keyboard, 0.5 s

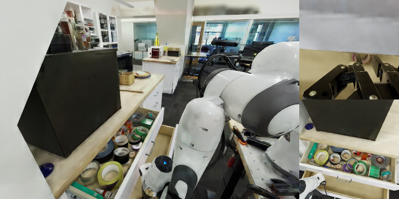R -16 740 321, -24 97 8, -27 1 -96, 24. Camera 469, 1 45 89, 100 -3 0

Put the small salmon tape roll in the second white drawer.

> r2 x1
